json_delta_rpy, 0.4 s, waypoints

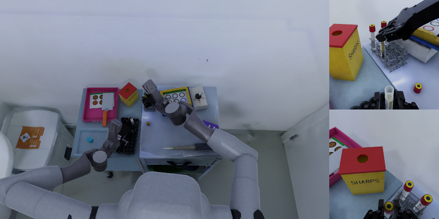R 559 105 85, 58 58 -57, 71 -71 0, 15. L 439 165 46, 82 -47 -34, -50 -87 0, 29. Camera 30 -1 1134, 40 1 -92, 2 -100 0

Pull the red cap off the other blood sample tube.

{"right": {"position": {"x": -0.1, "y": -0.3, "z": 2.5}, "rotation": {"roll": 0.0, "pitch": -0.1, "yaw": 0.0}, "grip": 0.00}, "left": {"position": {"x": -20.8, "y": 12.3, "z": 58.8}, "rotation": {"roll": 0.0, "pitch": -0.1, "yaw": 0.0}, "grip": 0.43}}
